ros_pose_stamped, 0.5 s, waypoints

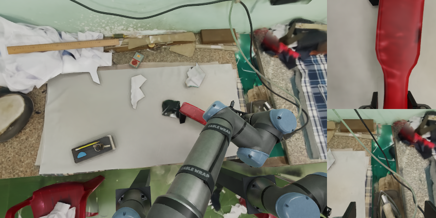R 376 -371 435, 50 -1 -87, -1 -100 1, 88. L 327 -135 82, 6 20 -98, 90 -42 -3, 38. Camera 268 184 850, 21 -6 -98, -8 -100 4
right_pose: {position: {x: 0.3760, y: -0.3711, z: 0.4349}, orientation: {x: 0.966, y: -0.005, z: 0.259, w: 0.006}}
right_gripper: {position: 0.0876}
left_pose: {position: {x: 0.3272, y: -0.1345, z: 0.0824}, orientation: {x: -0.840, y: -0.532, z: -0.081, w: 0.068}}
left_gripper: {position: 0.0383}

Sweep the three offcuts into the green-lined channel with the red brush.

left_pose: {position: {x: 0.4628, y: 0.0080, z: 0.0890}, orientation: {x: -0.977, y: -0.182, z: -0.096, w: 0.053}}
left_gripper: {position: 0.0005}
